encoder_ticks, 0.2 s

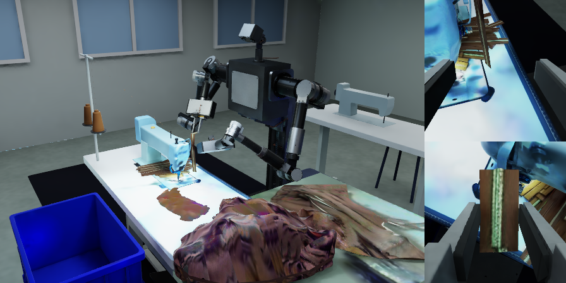R joints 139 -100 -120 -117 21 133 27, 361 -58 248, 42 24 -88, 41 -91 -5, 24. L joints -111 -79 109 -110 -81 97 53, 417 139 217, -23 -86 -46, -97 25 0, 49. Camera 1343 1538 869, -53 -78 -34, -83 56 0
3631,908,685,719,2283,3562,2350,24,782,1148,3290,792,1124,3148,2651,49

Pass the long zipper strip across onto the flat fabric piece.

3626,921,681,716,2315,3526,2317,17,782,1148,3290,792,1124,3148,2651,49
